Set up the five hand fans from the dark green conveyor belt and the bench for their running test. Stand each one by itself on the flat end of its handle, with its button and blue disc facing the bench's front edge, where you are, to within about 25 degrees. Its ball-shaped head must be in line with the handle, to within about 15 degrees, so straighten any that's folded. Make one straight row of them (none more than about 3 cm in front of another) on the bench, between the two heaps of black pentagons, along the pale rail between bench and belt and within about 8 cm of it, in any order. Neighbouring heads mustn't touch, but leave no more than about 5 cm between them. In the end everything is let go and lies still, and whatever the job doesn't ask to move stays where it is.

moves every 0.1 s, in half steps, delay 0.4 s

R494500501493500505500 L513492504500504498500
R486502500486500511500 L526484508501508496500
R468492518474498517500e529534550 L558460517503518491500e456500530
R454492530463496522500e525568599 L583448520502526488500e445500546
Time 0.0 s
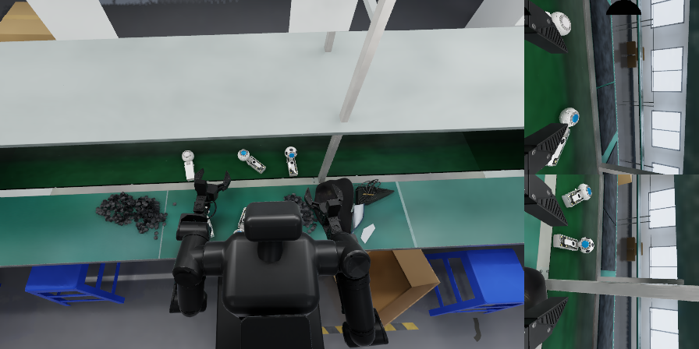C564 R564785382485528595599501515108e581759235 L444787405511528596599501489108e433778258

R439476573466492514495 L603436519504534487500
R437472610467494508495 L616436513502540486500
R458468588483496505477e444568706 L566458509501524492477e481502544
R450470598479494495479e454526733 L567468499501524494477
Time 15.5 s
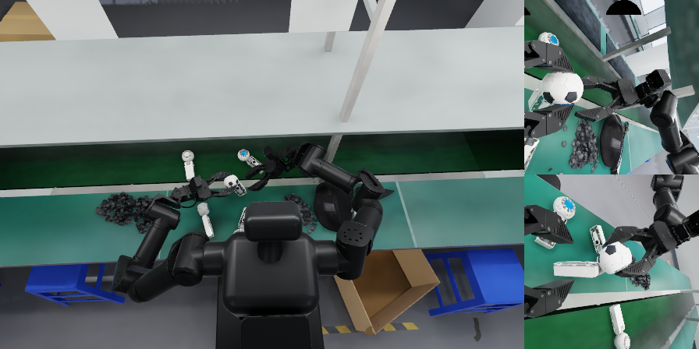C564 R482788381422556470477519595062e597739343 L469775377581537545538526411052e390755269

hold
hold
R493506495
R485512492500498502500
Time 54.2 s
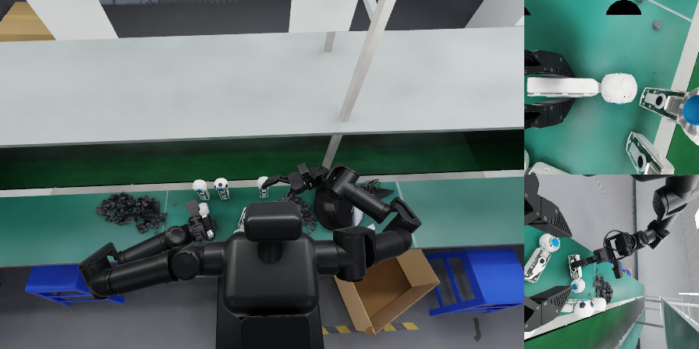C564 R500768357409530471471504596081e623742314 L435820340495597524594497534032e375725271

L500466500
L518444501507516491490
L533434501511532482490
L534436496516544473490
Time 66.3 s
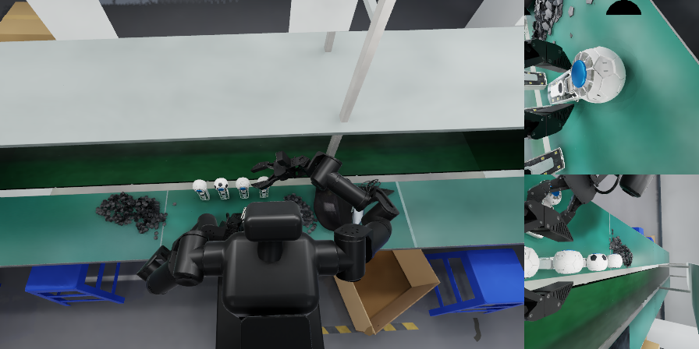C564 R487776383413548496496501600068e609748328 L480820351527580553411500545054e404769276

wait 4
L498486500
L498470500
L482456501502488486490
L464450500504474475490
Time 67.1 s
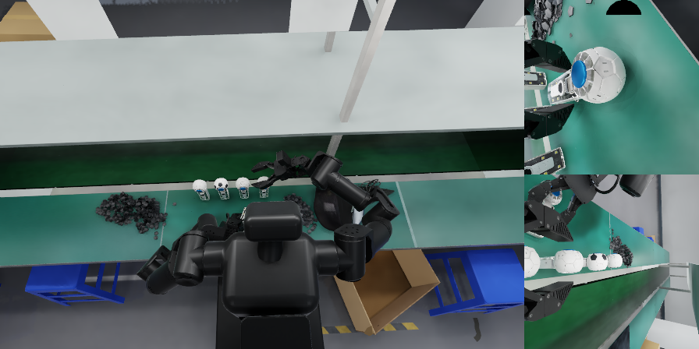C564 R487775383413549496496501600068e609748328 L479820350526581553411499545054e403769276

L436460484502462465490
L431466475503454455490
L413476464500452453490
L406482459496452452490e512360342
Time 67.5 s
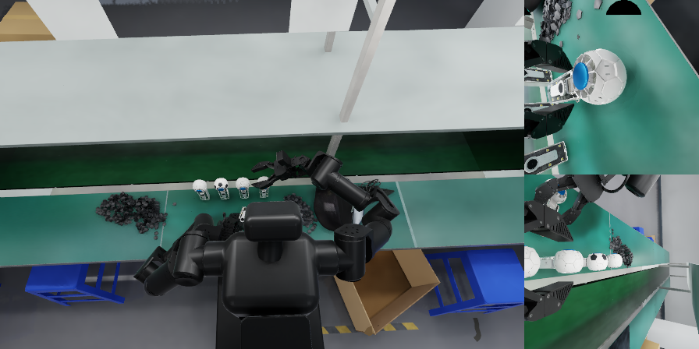C564 R487775383413549496496501600068e609748328 L475814350528579555407506537053e400763268

L392486463494452452490e534374368
L389488470494452452490
L383488477492452453490
L385488481492454453490
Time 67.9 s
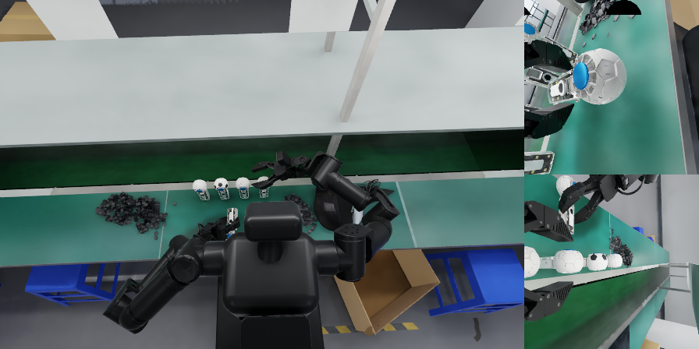C564 R487775383413549496496501600068e609748328 L458808343535566566411545503053e397739238

L385490489490454455490
L389490492488454453490
L399492501488454453490
L404494506488454455490
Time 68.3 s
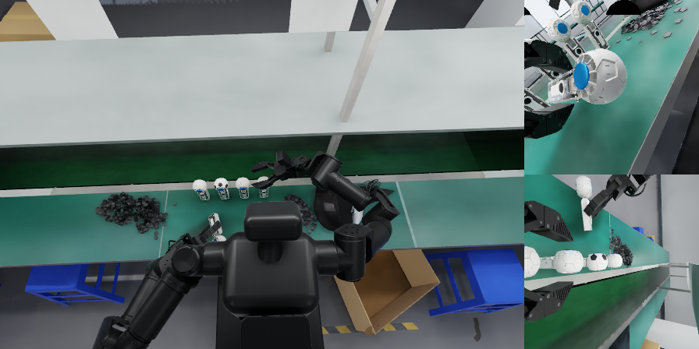C564 R487775383413549496496501600068e609748328 L440806338536558573433571477053e403725223

L418494516488456455490
L424496521486454456490
L434496529486454456490
L439496537486452456490
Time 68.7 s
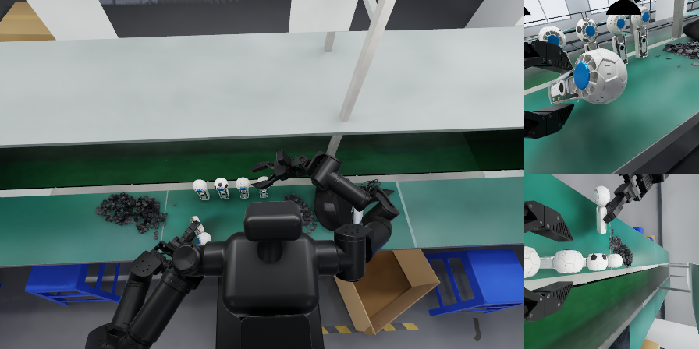C564 R487775383413549496496501600068e609748328 L421805337531554578474584452053e403720222

L451498545486452456490
L457498548489452457490
L467496554489450459490
L475494559489448459490
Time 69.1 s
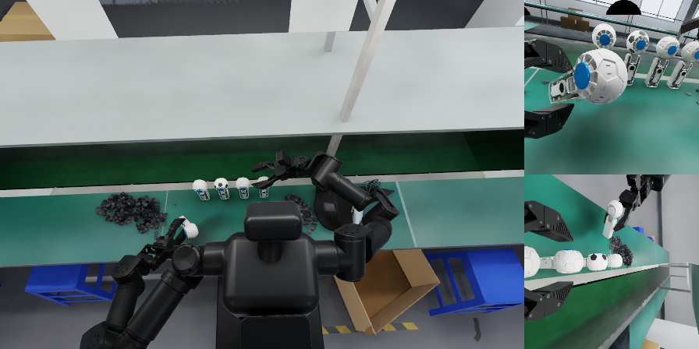C564 R487775383413549496496501600068e609748328 L406804343521555581527576441053e401723224

L486492561491448461490
L488492563493446461490
L493490566496446462490
L497488567498444464490
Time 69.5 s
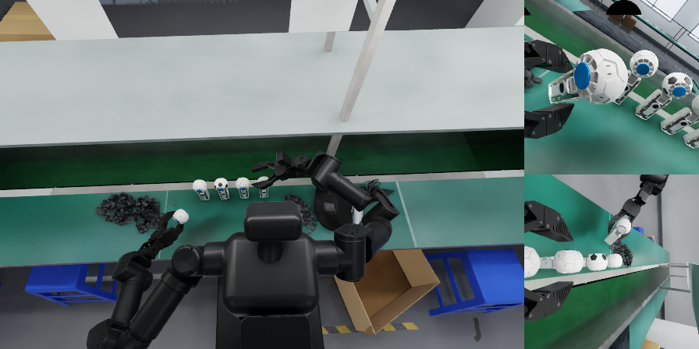C564 R487775383413549496496501600068e609748328 L399805351509558581564559450053e402729225

L505488564500444465490
L511488565500446465490
L522488569502466477490e527594577
L531484574506482489490
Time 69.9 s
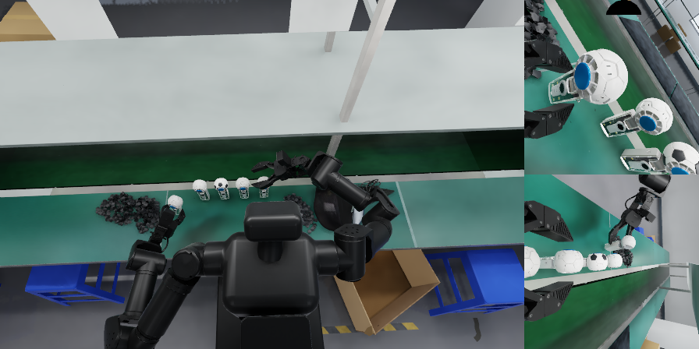C564 R487775383413549496496501600068e609748328 L396806362493563577592535480053e406744231

L523492555503492495490
L517498540
L505498519
L503498508
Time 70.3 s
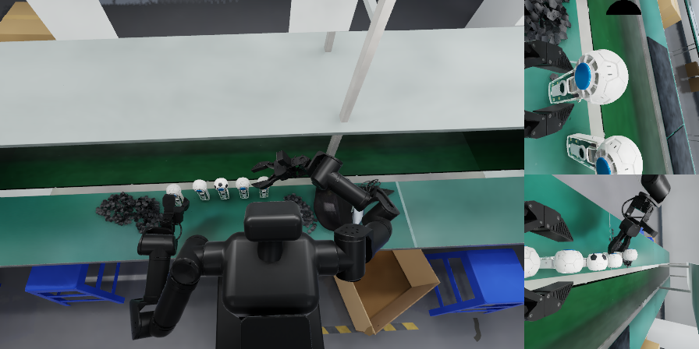C564 R487775383413549496496501600068e609748328 L399806374482566573598519506053e412761242

hold
hold
L498496500
L498496500
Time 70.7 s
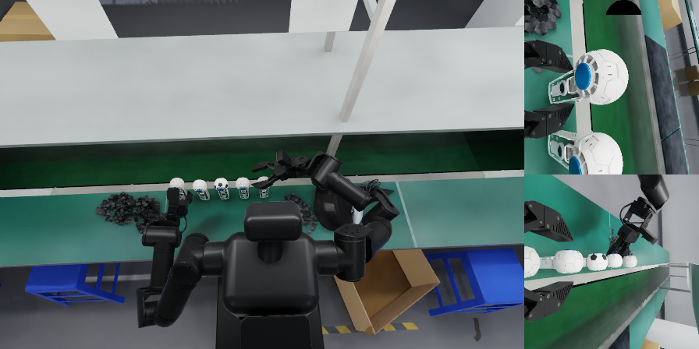C564 R487775383413549496496501600068e609748328 L401806379483565574598518507053e412766248

L500496502
L500496502
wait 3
L500508498502502500506
L500516498
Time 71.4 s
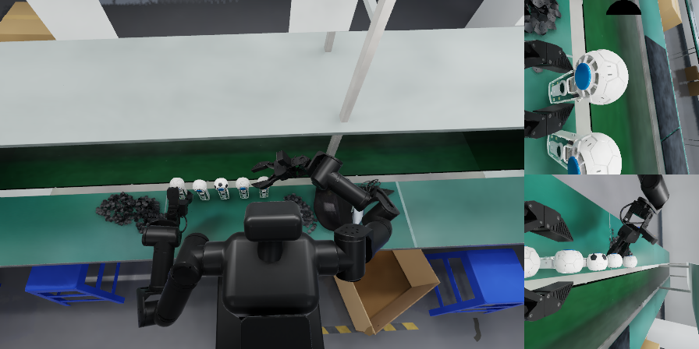C564 R487775383413549496496501600068e609748328 L401806379483565574598518507053e412766248

L499528494502500498500
L501526496504500497500
L501526494
L501522496
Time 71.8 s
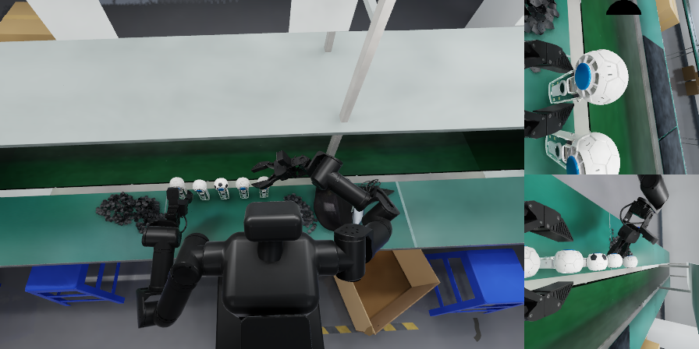C564 R487775383413549496496501600068e609748328 L401807379483564575598518507053e412765247

L502514498
L500510498
L500506498
L500504498
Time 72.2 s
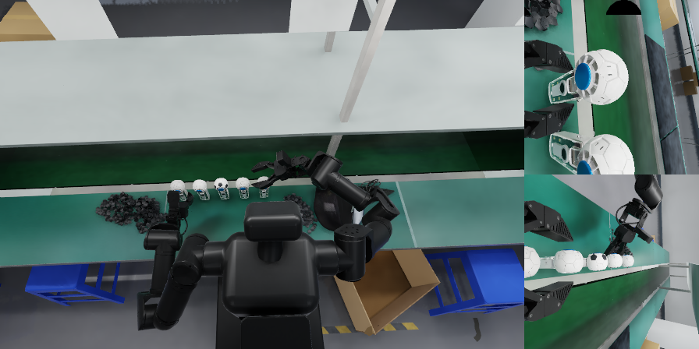C564 R487775383413549496496501600068e609748328 L401811379484563576598517507053e413764245

hold
hold
R500500500500500500540 L502502500500500498521
R500500500500500500540 L500502500500500500521
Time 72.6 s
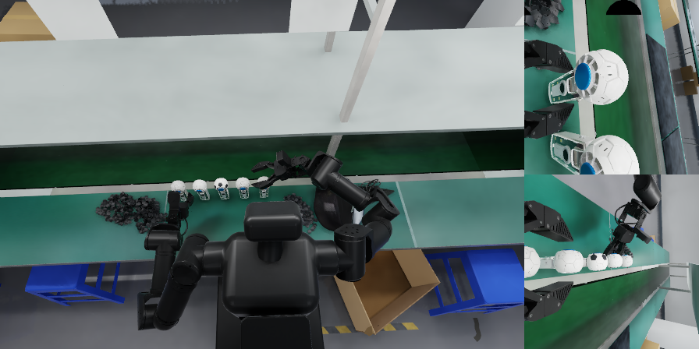C564 R487775383413549496496501600068e609748328 L401811379484563576598517507053e413764245

R500500500500500500531 L500502498500500500517
R500500500500500500513 L500502498500500500507
hold
hold
hold
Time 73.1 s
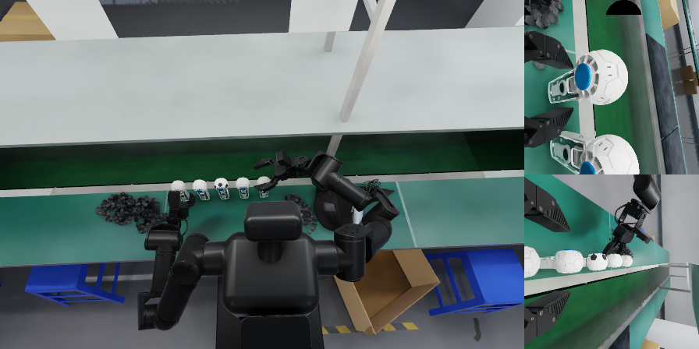C564 R487775383413549496496501600105e609748328 L401811379484563576598516507072e413764245

hold
L503490491
L505478483
L510450466
L514428451
L506418450
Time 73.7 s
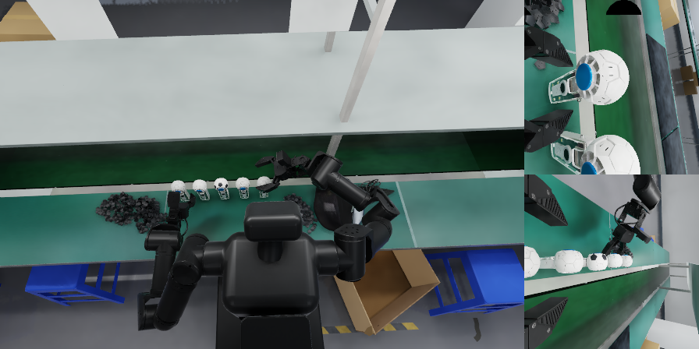C564 R487775383413549496496501600108e609748328 L401811378484563576598516507073e414764244

L498418454
L494446475502498502535
L495476493503498504535
L507500495498500500527e488486492
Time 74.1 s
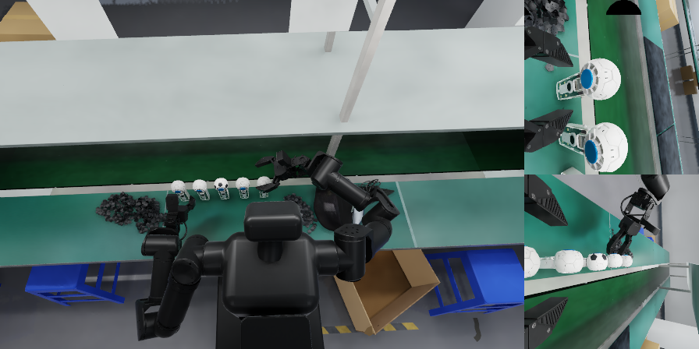C564 R487775383413549496496501600108e609748328 L404799370485563576599515507073e416761238

L517506491498502500512e488480488
L511502494
L506502497
hold
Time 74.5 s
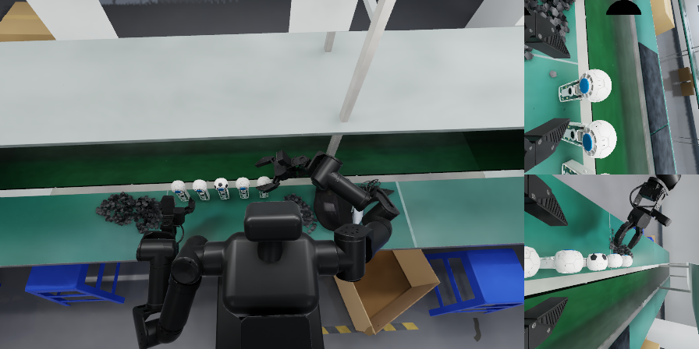C564 R487775383413549496496501600108e609748328 L404793366484563576598516508107e417758234

hold
hold
hold
hold
